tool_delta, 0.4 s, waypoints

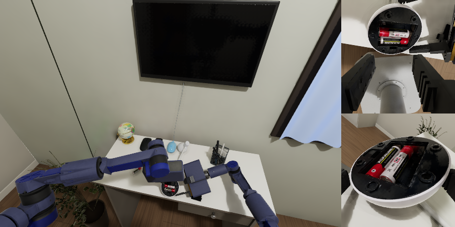R 30 740 423, -93 35 -14, -29 -44 85, 79. L -8 660 388, 12 98 16, 99 -12 -2, 32. Base. Camera 783, 0 59 80, 100 -1 0

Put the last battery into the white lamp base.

R500500500500500500487 L500500500500500409500
